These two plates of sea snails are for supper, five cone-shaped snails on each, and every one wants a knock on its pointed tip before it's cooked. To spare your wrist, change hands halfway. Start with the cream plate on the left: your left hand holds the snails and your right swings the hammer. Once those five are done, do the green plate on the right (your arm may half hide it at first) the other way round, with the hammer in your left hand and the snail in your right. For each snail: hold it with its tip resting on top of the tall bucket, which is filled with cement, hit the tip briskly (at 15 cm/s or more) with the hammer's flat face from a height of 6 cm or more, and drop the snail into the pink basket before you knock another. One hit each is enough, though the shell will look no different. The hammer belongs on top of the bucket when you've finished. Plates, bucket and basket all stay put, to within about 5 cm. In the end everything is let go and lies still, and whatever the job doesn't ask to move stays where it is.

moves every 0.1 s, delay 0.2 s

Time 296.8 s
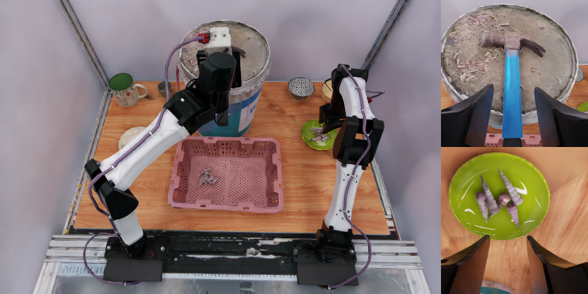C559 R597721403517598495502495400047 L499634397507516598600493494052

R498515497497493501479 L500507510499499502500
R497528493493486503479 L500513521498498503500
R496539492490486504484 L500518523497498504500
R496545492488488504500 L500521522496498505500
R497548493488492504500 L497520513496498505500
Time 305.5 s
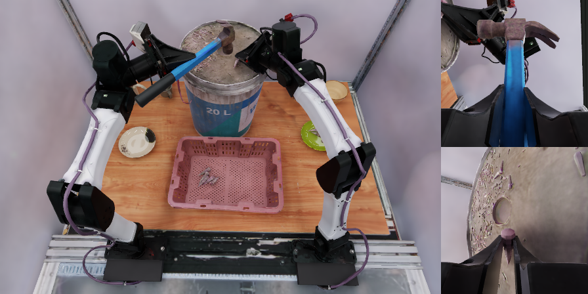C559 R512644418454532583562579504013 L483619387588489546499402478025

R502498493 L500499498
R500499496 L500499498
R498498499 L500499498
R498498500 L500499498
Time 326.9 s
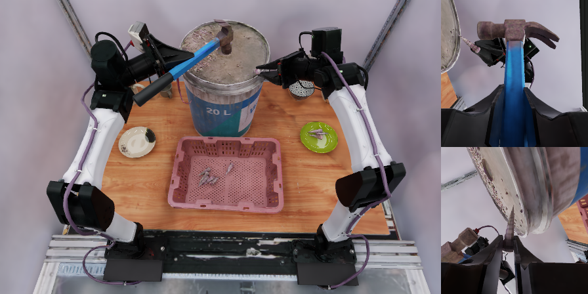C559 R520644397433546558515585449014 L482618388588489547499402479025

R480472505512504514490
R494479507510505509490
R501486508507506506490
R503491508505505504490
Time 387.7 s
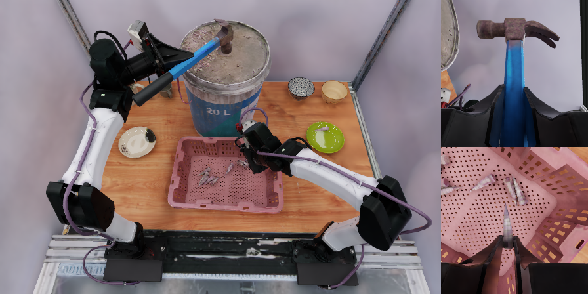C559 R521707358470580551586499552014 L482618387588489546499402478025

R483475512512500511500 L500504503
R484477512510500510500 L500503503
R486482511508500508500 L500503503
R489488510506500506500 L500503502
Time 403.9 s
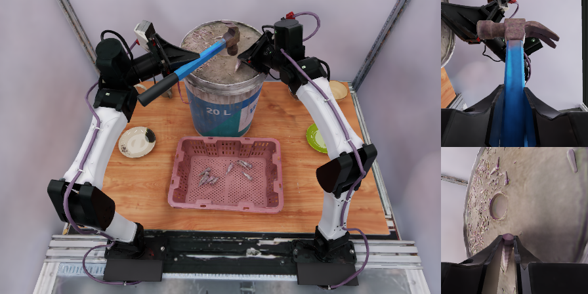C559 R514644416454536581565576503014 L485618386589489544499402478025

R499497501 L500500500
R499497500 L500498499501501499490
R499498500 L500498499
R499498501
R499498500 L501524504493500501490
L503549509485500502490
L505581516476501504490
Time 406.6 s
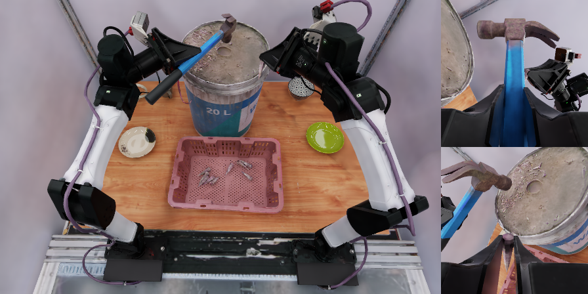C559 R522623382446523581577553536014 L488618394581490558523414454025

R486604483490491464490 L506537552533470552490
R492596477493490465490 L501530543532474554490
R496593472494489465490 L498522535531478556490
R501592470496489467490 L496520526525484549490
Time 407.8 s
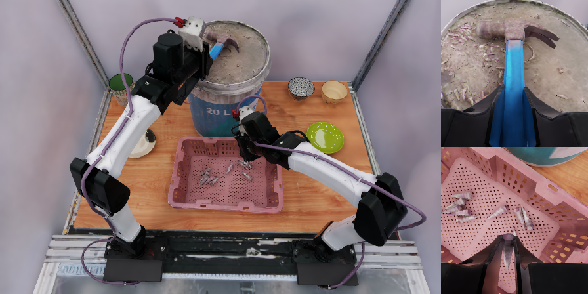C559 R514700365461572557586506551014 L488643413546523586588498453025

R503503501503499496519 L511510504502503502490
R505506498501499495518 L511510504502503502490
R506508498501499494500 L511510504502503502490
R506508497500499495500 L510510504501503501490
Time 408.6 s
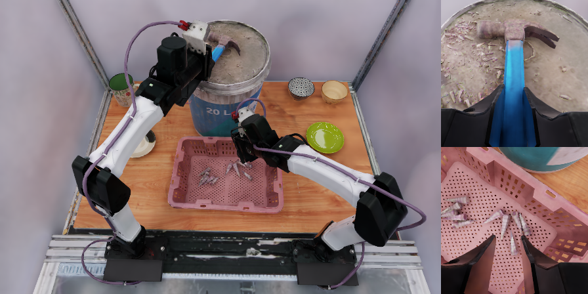C559 R514700366462570560585502552032 L490644415546521586588501453025

R526464493508505509500 L501490497501502499527
R528460494509505510500 L498483493501501499500
R521478498505505506500 L487473477502500499500
R513496500501503501500 L477459460504499497500
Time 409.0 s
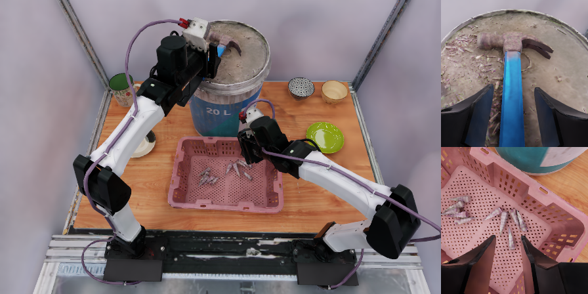C559 R519690363458561567586504551032 L491641416548515586587501451052

R505508502497502499500 L473460453504499497500
R503512502496501498500 L472467451503499498500
R503511502496501498500 L481489467
R503511502496501498500 L491514486494499503500
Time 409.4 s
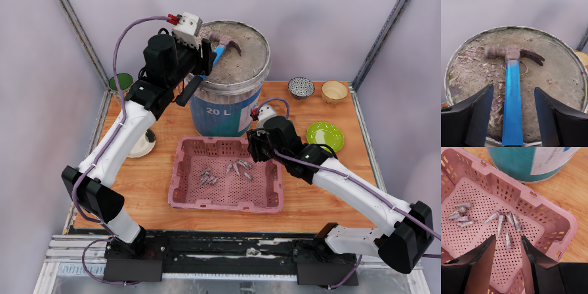C559 R521686362457557570587505550032 L486624405549502587587501451052

R502510502497501498500 L498531499489499505500
R501508501497501499500 L500538503488499506500
R500504499 L499533502489499506500
L499532502489499506500
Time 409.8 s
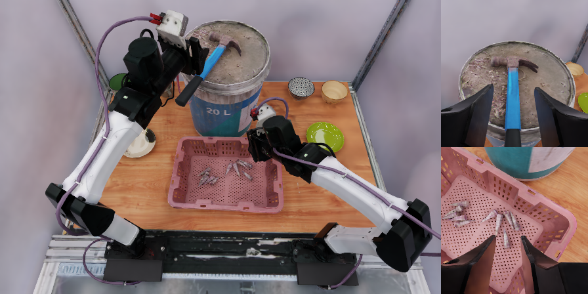C559 R522689363459560569587504549032 L484619401549497587587501451052

L498530502489499505500
L498527501490499505500
L498522500492499504500
L498515499494499503500
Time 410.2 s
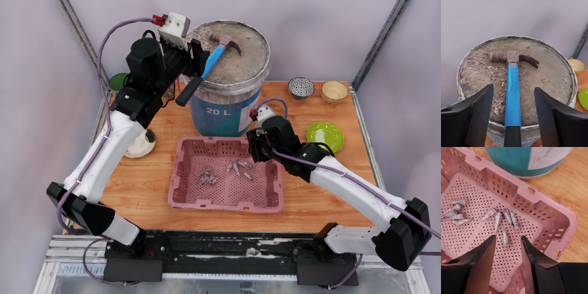C559 R522689363459560569587504549032 L484623402549502587587501451052

L498508499497499501500
L498502500
hold
L499497500
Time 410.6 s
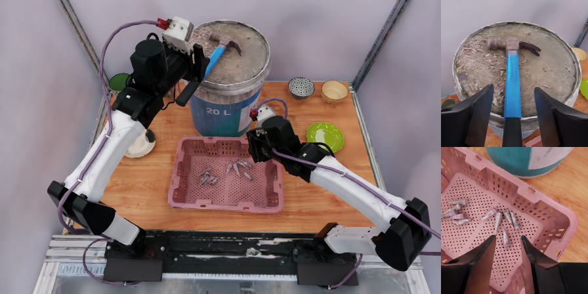C559 R522689363459560568587504548032 L484628401549509587587501451052

L499496500
L499496500
L499496500
L499496500
L499496500
L499496500
L499495500
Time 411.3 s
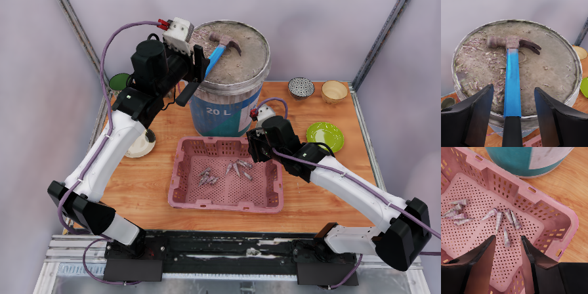C559 R522689363459560568587505548032 L484629401549509587587501451052

L499495500
L500496499
L500496499
L500497499
L499498499
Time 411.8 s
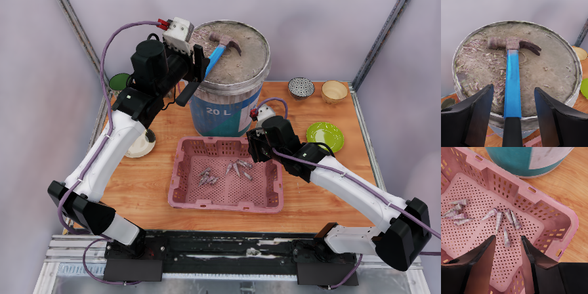C559 R522689363459560568587505548032 L484628402548508587587501451052

L499498499
hold
hold
hold
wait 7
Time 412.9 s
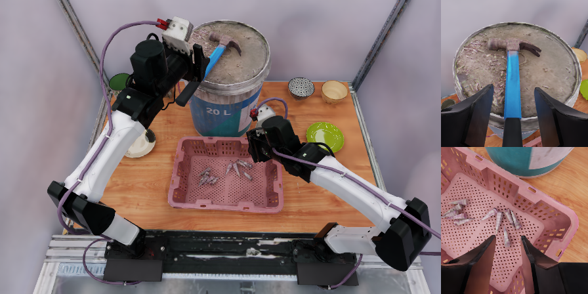C559 R522689363459560568587505548032 L484627401548507587587501451052

hold
hold
hold
hold
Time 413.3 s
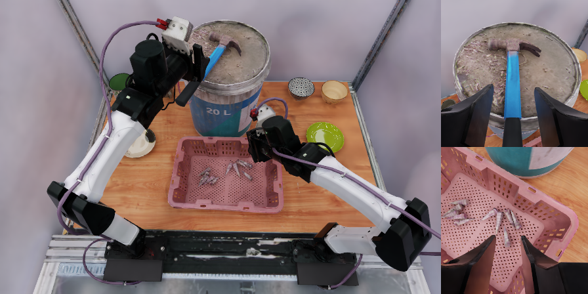C559 R522689362459560568587505548032 L484627401548507587587501451052

done
